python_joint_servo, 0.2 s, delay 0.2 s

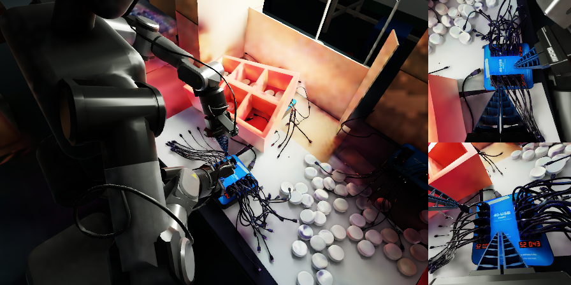R joints 18 -51 44 -121 35 40 6, 245 -203 60, 69 13 -71, -12 -95 -29, 4. L joints -66 20 -71 -81 -106 -54 -62, 313 -137 127, -6 -51 -86, -99 11 0, 2. Camera -67 -559 890, 38 48 -79, 79 -61 0
right.servo_j([0.308, -0.884, 0.775, -2.105, 0.614, 0.692, 0.108])
right.gripper.move(0.004)
left.servo_j([-1.148, 0.354, -1.236, -1.420, -1.852, -0.940, -1.082])
left.gripper.move(0.002)

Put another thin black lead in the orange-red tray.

right.servo_j([0.308, -0.884, 0.780, -2.094, 0.606, 0.696, 0.106])
right.gripper.move(0.005)
left.servo_j([-1.153, 0.358, -1.233, -1.428, -1.854, -0.942, -1.089])
left.gripper.move(0.000)
